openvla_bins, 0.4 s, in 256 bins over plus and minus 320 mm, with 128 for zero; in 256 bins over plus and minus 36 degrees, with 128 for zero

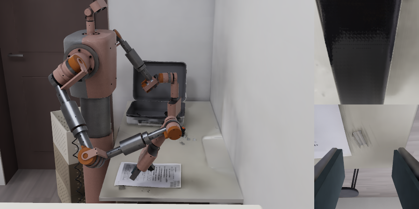R -97 295 1522, -53 78 35, -10 35 -93, 32. L 98 123 2074, 0 94 34, 31 -33 89, 78. Camera 879, 0 -94 -34

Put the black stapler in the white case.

128 128 128 128 128 128 106 128 128 128 130 127 128 49
